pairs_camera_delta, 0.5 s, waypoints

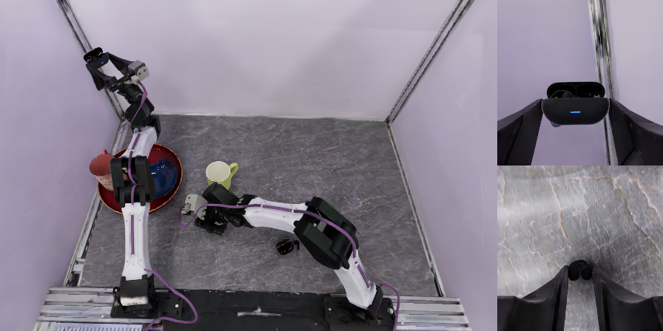R -131 203 961, -64 33 69, 15 -83 54, 25. L -444 -313 864, -49 -75 -44, 51 -66 56, 68. Camera 939, 1 -54 -84

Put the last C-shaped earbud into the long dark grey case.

R: position x=+51 y=+38 z=-29 rotation rx=-0.8 ry=+17.0 rz=+25.3 grip=-7 | L: position x=+0 y=+0 z=+0 grip=-23
